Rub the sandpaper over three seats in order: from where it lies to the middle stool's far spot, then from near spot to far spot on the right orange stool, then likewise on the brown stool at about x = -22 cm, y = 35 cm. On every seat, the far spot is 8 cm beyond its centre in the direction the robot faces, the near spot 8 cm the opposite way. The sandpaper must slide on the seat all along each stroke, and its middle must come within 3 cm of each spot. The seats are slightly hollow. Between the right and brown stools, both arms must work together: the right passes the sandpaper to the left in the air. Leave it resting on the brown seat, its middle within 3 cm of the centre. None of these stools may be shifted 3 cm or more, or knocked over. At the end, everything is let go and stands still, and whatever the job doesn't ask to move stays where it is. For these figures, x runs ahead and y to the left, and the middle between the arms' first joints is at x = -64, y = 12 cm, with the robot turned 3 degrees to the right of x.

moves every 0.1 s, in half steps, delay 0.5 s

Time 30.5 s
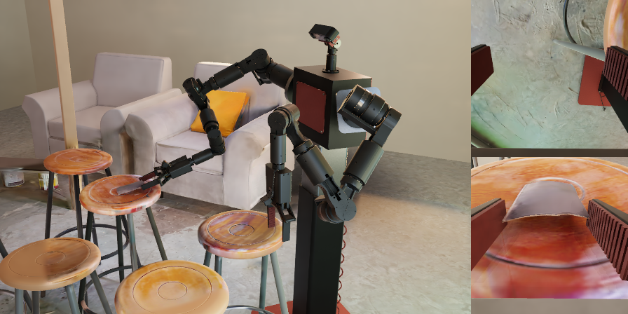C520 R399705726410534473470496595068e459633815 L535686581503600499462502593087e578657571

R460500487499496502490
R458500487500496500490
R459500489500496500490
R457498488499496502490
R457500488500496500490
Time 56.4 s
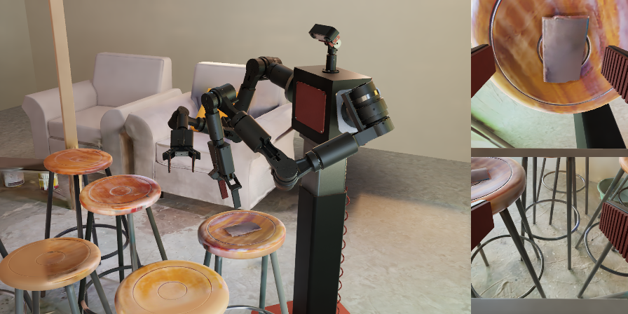C520 R448679695506543410400501493085e502676817 L499680623519598504454505589085e540635591

done
